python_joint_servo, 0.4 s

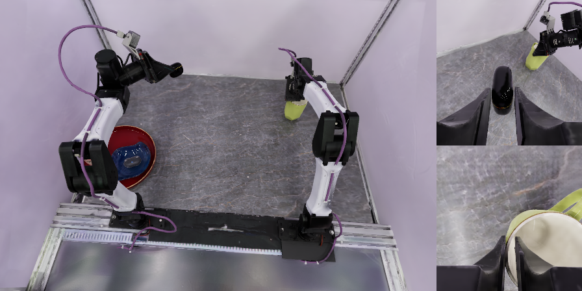R joints 5 123 105 -34 5 6, 537 -260 105, 62 -1 -78, -2 -100 -1, 8. L joints 7 87 71 16 54 -23, 437 214 336, 68 -73 0, -67 -62 41, 22. Camera -191 6 919, 50 3 -87, 7 -100 1
right.servo_j([0.082, 2.151, 1.826, -0.585, 0.089, 0.099])
right.gripper.move(0.008)
left.servo_j([0.118, 1.522, 1.233, 0.274, 0.934, -0.397])
left.gripper.move(0.022)

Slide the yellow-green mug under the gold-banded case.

right.servo_j([0.212, 2.024, 1.708, -0.502, 0.154, 0.148])
right.gripper.move(0.000)
left.gripper.move(0.000)
